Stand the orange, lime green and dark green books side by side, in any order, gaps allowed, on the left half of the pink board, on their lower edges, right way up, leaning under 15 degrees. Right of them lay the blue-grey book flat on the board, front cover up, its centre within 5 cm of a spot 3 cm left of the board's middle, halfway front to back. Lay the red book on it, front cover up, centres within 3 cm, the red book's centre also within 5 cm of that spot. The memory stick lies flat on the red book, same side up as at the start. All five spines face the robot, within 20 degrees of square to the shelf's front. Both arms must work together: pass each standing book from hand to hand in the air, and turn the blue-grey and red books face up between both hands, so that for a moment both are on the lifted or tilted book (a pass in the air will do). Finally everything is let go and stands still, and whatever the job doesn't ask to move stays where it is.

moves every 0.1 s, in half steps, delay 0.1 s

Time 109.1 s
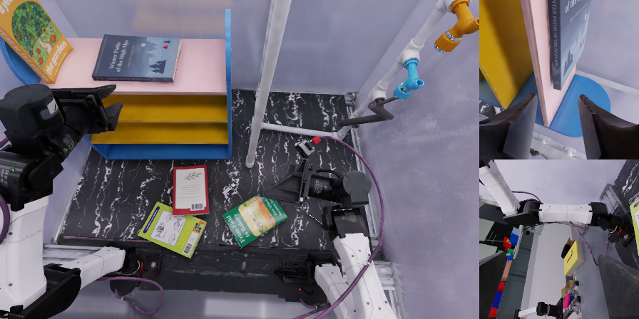C564 R515643299402498520504595531088 L430613344500539592499408539042

R498550546503502486474 L544570464502520534486
R498548542505502486481 L537562472504516534490
R500550538507502486473 L535562476506516536486
R500554534507502484474 L533562480508516538488
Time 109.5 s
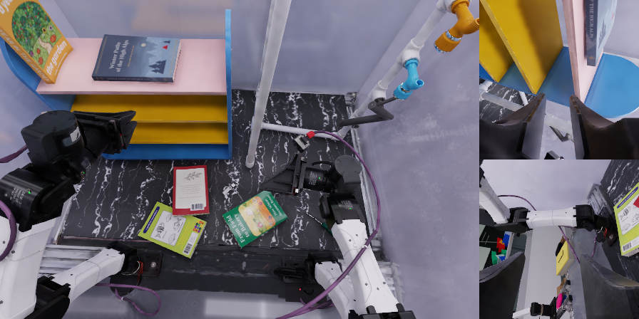C564 R515650306402503520509595530054 L437622336506540591515409539025

R501550532507504486481 L533566482506514536491
R502554534505504484475 L533568478506514536491
R503558532505502484477 L533566476508514538491
R503554528503502484483 L531564481508514536494
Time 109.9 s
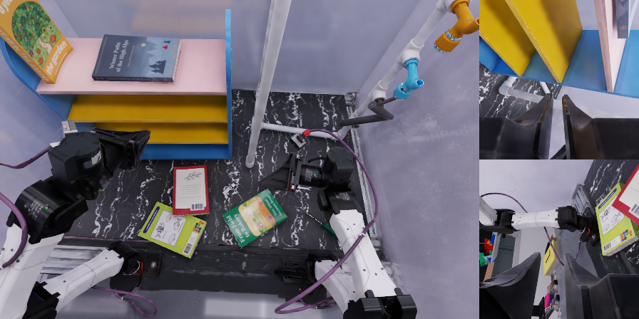C564 R515658311403510521516594531017 L444632330510540591532412535008

R505556526503500482493 L531566479506514538496
R507558522501500480494 L533568478506514538500
R509554518501500482500 L533566478506512536500
R511558514499500482500 L535572476506512538500
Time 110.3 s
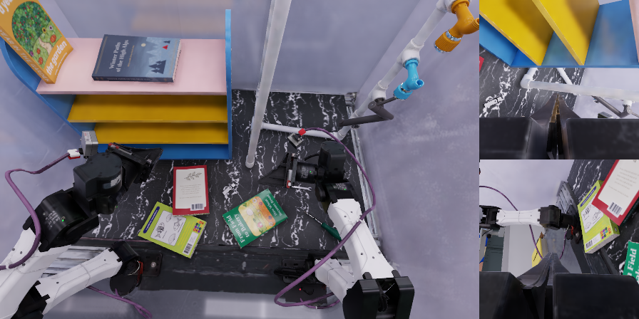C564 R516666315404517521523592531000 L451641324515539591548417528000

R515560511499500480500 L533572474506512538500
R515554511499500482500 L531566477506510536500
R516552509499500480500 L531570475506512538500
R520554505497498480500 L531572475506512540500
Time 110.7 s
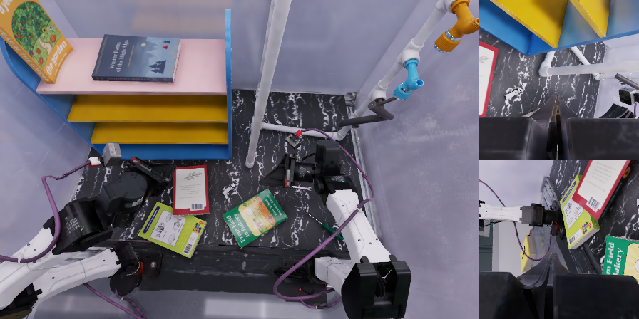C564 R517674317406526520531590530000 L458650318518540590562424521000

R520548505497498480500 L531574477506510538500
R522550505497498480500 L533578474506512540500
R526550501497496480500 L533578472508512540500
R524546499497496480500 L533580474506512540500
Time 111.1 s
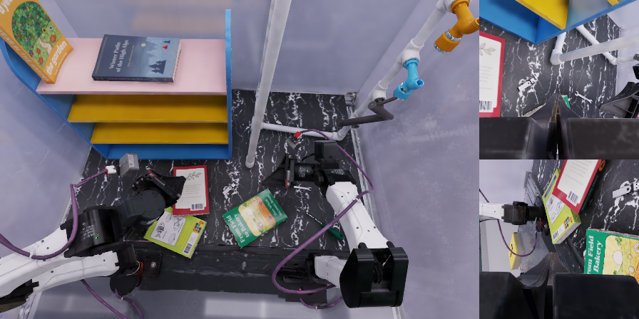C564 R520681319408534520539587529000 L463657312522540589573432512000

R528544499495496480500 L533584472506512542500
R530544497495494480500 L533584472508512542500
R530540497495494482500 L529580473508512540500
R534542496495492480500 L529582471508514542500
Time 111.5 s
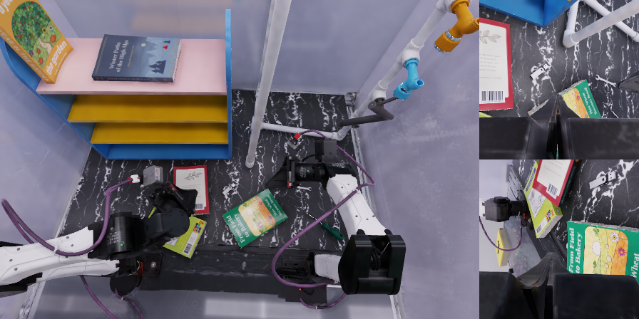C564 R524687320411543518546584528000 L471668306524543587584445504000

R534542492497490480500 L527580471508514542500
R532536493497490482500 L525576473508512540500
R534536490497490484500 L527582471508514542500
R538536490495488484500 L527582471510516542500
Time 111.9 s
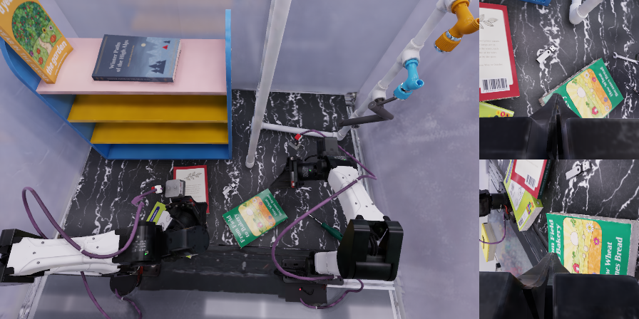C564 R529693321415551515553580529000 L478678300526546585591458495000

R536532492495488486500 L523576473510514540500
R536532490495486486500 L525578473510516542500
R535532488495484486500 L527578471512516541500
R533528486493484488500 L525570473512516537500
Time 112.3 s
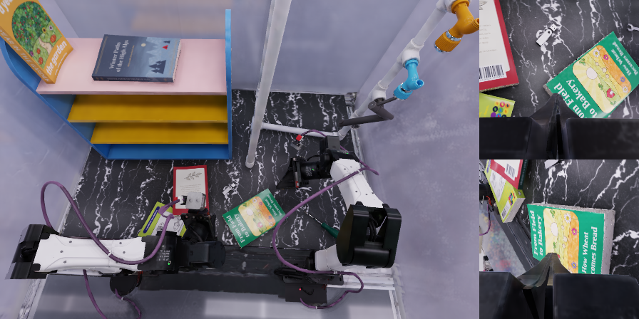C564 R535698322418557511557576532000 L484688294527549583595473486000

R531530487494484490500 L525570473512516535500
R527530483494486492500 L519564479511514531500
R523528483494486494500 L517558483511512530500
R519524483494488496500 L513550485511512526500
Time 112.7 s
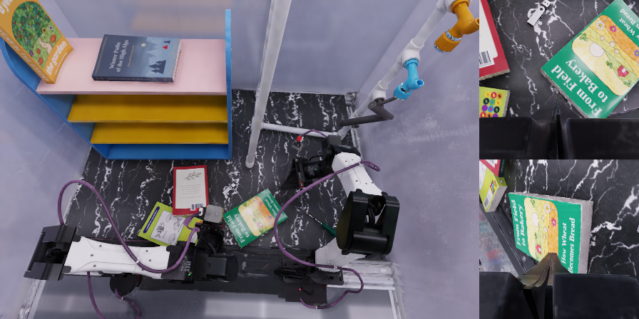C564 R540703322421561506559573535000 L489698289527552581596486477000

R515516487494490496500 L508536494511508522500
R509516486494494498500 L502528498511506516500
R505514486494496500500 L498528502509504514500
R501516486494498500500 L496528504509502512500
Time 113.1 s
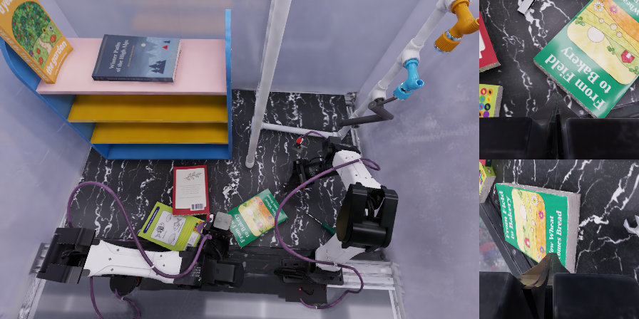C564 R542706322422563503559571538000 L492703286527553581596493472000

R501518486492498500500 L492530504509502514500
R499520486492498500500 L488534505509502516500
R499522484492498502500 L484536505509502516500
R499524484492498502500 L482536505509502516500
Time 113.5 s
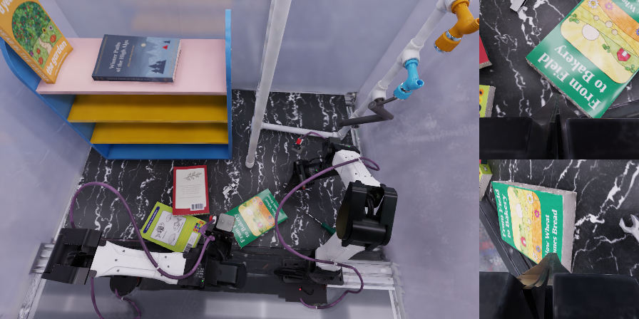C564 R543708322423563502559571538000 L494705286528552580596492471000

R499520482492498502500 L480534505509502516500
R497516480492500502500 L478528505509502516500
R497512478490500502500 L478524507509502516500
R497510478490500502500 L476522507509500516500
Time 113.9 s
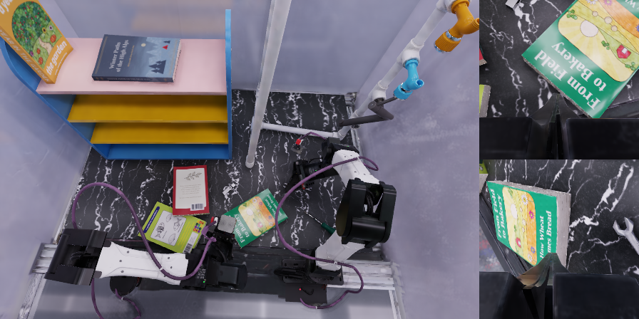C564 R543710323423563502559571539000 L495707285529552580595492471000

R497508478490500502500 L474522509509500516500
R497508478490500502500 L474522509509500516500
R497508480490500502500 L476520509509500516500
R497504486494500502500 L484510507506500510500
